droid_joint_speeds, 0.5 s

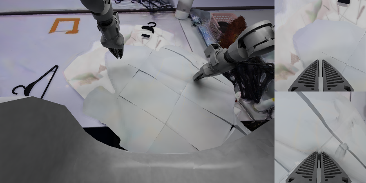R joints 63 -81 -160 -123 116 -38 -34, 288 -316 123, 28 6 -96, 20 -98 0, 7. L joints -47 43 131 -110 -156 26 49, 388 135 205, 27 -4 -96, -14 -99 0, 10. Base. Head 0 60. Camera -111 26 653, 51 1 -86, 0 -100 -1

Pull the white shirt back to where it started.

[0.01, -0.01, 0.00, 0.00, 0.00, -0.03, -0.01, 0.94, 0.13, -0.32, -0.07, 0.13, -0.11, -0.13, 0.02, 0.92, 0.000, 0.000, 0.000, 0.00, 0.00]
